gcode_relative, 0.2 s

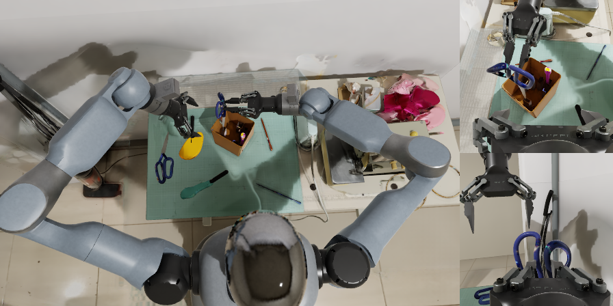R 515 54 252, 11 97 -19, 99 -12 -4, 22. L 450 138 284, 4 -50 -87, -100 -7 0, 103. Camera 37 49 1267, 29 0 -96, -5 -100 -1

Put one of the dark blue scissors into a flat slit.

T1 G91 G1 X-0.5 Y0.2 Z-3.8 A0.0 B0.0 C0.0 S0.0
